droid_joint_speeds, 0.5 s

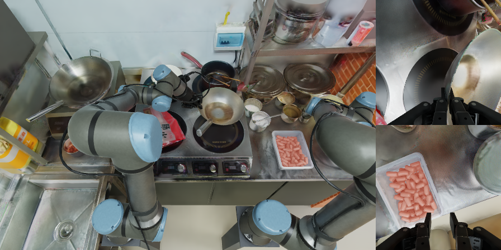R joints -122 -106 -110 -56 90 -12, 379 -681 235, -1 0 -100, -34 -94 0, 35. L joints -96 -108 -107 -48 57 -14, 548 -53 297, 6 -57 -82, 9 -82 57, 5. Camera -148 -10 1183, 55 2 -84, 1 -100 -2

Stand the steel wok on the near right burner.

[0.00, 0.00, 0.00, 0.00, 0.00, 0.00, 0.60, -0.02, -0.01, -0.42, 0.44, 0.00, -0.03, 1.00]
